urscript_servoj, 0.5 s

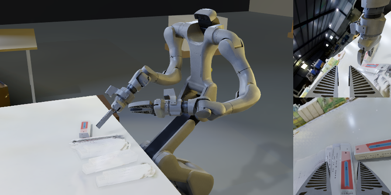R joints -71 24 -14 -95 34 -40 -57, 433 -17 79, 76 -6 -65, -38 -85 -37, 81. L joints 87 39 -5 -93 3 -32 -41, 348 171 218, 67 -74 -10, -50 -34 -79, 29. Base. Camera 1161 1427 816, -55 -76 -34, -81 58 0
servoj([-1.2315, 0.4118, -0.2373, -1.6494, 0.5884, -0.6915, -0.9965]) # right
rq_move(84) # right
servoj([1.5120, 0.6852, -0.0803, -1.6288, 0.0445, -0.5598, -0.7152]) # left
rq_move(193) # left
set_base([0.000, 0.000, 0.0000])

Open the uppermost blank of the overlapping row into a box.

servoj([-1.2315, 0.4197, -0.2426, -1.6374, 0.5825, -0.6715, -0.9995]) # right
rq_move(80) # right
rq_move(191) # left
set_base([0.000, 0.000, -0.0003])
